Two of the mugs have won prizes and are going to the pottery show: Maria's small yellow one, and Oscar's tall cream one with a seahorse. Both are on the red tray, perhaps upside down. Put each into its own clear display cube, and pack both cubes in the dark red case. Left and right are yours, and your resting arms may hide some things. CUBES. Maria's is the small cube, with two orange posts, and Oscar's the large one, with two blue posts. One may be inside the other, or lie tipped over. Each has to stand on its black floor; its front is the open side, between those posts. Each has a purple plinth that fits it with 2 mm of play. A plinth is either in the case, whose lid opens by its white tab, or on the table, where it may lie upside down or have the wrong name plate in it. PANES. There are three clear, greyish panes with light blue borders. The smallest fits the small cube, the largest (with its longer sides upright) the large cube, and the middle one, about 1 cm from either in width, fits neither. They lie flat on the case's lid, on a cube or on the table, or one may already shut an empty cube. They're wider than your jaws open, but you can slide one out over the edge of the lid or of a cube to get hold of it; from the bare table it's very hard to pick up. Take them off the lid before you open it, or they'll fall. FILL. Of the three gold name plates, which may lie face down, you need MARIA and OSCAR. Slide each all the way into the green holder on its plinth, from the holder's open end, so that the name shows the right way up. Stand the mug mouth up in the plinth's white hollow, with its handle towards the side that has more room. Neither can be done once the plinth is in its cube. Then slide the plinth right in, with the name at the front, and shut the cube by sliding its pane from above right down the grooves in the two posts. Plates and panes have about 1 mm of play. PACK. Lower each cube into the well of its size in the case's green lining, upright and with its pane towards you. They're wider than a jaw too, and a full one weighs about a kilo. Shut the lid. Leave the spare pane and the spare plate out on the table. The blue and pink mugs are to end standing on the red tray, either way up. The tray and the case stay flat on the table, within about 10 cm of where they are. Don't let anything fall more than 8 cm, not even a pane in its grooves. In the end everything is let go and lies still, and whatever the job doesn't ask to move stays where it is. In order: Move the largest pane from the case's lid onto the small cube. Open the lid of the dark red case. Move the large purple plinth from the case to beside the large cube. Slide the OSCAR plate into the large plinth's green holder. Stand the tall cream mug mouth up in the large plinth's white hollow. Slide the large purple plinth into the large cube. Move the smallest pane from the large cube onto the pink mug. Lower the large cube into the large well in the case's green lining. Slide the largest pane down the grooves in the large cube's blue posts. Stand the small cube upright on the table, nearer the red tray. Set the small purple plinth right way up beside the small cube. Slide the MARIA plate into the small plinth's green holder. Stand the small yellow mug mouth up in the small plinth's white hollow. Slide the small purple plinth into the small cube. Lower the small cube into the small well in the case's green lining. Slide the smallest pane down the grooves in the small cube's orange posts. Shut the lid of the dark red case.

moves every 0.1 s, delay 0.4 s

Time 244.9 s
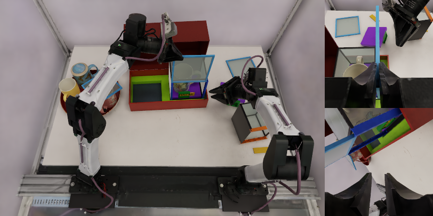C561 R550700380445563555538578450023 L518660398597523505506500400006

L508505507500499500495
L507507505
L507509503
L506507502
